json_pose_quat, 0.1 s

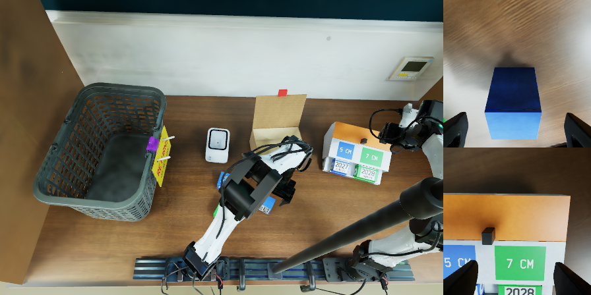R 396 -400 216, 55 -15 -82, -26 -97 0, 59. L 231 -1 70, -21 11 -97, -49 -87 0, 76. Camera -119 211 940, 54 -3 -84, 0 -100 4
{"right": {"position": [0.396, -0.400, 0.216], "rotation": [0.038, 0.946, -0.126, 0.298], "gripper": 0.059}, "left": {"position": [0.231, -0.001, 0.070], "rotation": [0.029, -0.960, 0.254, 0.116], "gripper": 0.076}}

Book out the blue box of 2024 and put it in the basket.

{"right": {"gripper": 0.060}, "left": {"position": [0.221, 0.008, 0.045], "rotation": [0.035, -0.958, 0.256, 0.126]}}
